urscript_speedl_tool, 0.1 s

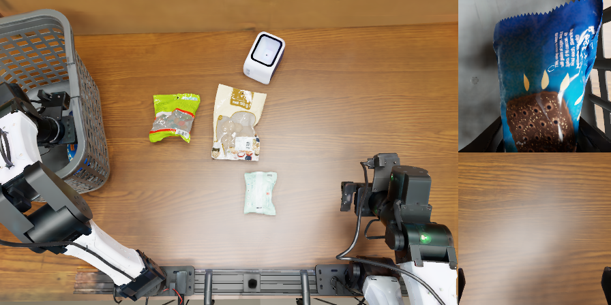R 291 761 176, -1 83 56, 100 0 2, 99. L -441 807 333, 5 96 29, 99 -8 9, 45. Camera 904, -3 95 33, 100 3 0

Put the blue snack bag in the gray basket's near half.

speedl(in_tool([0.000, 0.000, 0.000, 0.00, 0.00, 0.00]), a=5) # right
rq_move(8) # right
speedl(in_tool([-0.016, -0.005, 0.044, -0.02, -0.01, -0.05]), a=5) # left
rq_move(152) # left
